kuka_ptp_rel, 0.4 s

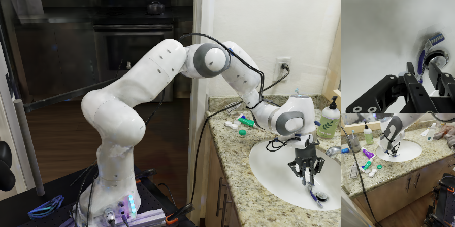R joints 2 56 -25 -90 5 147 104, 665 -275 -93, 1 -29 -96, 85 -50 16, 28. Camera -323 -759 733, 50 72 -48, 82 -57 0

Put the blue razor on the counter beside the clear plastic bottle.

PTP_REL {A1 -0.02, A2 0.18, A3 0.00, A4 0.22, A5 0.10, A6 -0.04, A7 -0.05}
GRIP(28.0)
